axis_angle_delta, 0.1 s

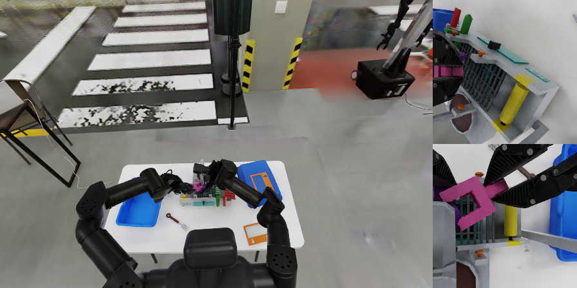R 530 44 162, 3 45 -89, 100 -3 2, 76. L 495 103 205, 26 -45 -85, 88 48 1, 14. Camera -77 -35 1304, 64 -1 -77, -5 -100 -2

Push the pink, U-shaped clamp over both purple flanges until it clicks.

right rotation: 0.69 -0.02 0.73 0.1; gripper: 3.5
left position: 0.3 -0.5 0.0; rotation: -0.97 0.04 -0.26 0.1; gripper: 0.0
